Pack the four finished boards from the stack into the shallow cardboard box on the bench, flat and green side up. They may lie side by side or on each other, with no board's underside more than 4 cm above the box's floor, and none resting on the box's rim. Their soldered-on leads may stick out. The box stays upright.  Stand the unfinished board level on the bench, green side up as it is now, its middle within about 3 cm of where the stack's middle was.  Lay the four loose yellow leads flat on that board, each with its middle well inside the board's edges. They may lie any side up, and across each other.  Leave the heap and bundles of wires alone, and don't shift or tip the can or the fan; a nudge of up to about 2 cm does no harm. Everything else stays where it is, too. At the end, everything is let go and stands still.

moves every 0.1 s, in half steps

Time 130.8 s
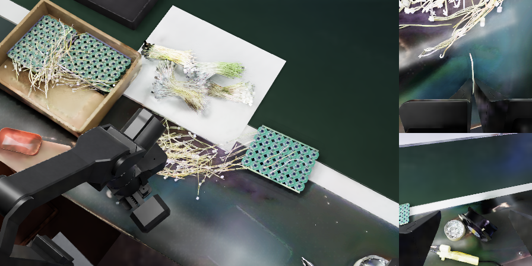C566 R582678266554564555573498432086 L470746321507600506563500423001

L498502496
L498502498
hold
L500490496498502500507
L500480496
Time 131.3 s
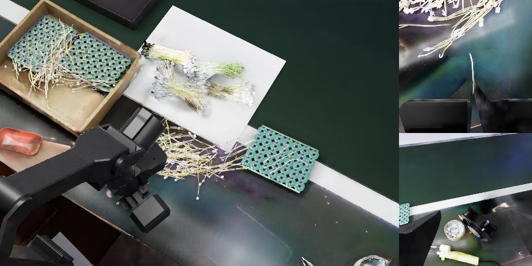C566 R582678266554564555573498432086 L470745320508600505563499422001

L502470500
L500470502
L500468502
L500468500
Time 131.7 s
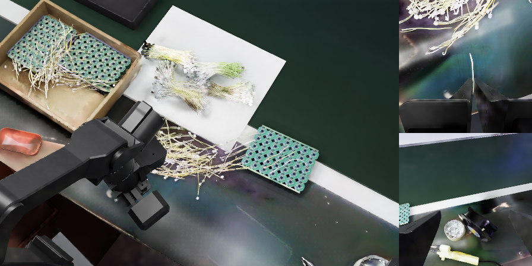C566 R582678266554564555573498432086 L470739320508600504563499422001

L500470500
L500470500
L500480500
L500492502
